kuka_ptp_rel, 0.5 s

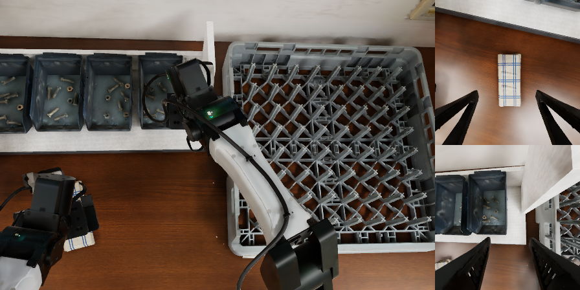R joints 26 128 116 -51 9 25, 506 -32 151, 48 7 -87, -1 -100 -8, 64. L joints -10 80 47 -37 -11 -22, 297 227 100, 37 12 -92, 25 -97 -3, 91. Camera 150 9 953, 32 -11 -94, -4 -99 10

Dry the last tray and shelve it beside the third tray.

R: PTP_REL {A1 0.15, A2 0.03, A3 0.21, A4 -0.12, A5 0.34, A6 0.24}
R: GRIP(64.1)
L: PTP_REL {A1 0.17, A2 -0.23, A3 -0.18, A4 0.32, A5 0.25, A6 0.60}
L: GRIP(92.0)
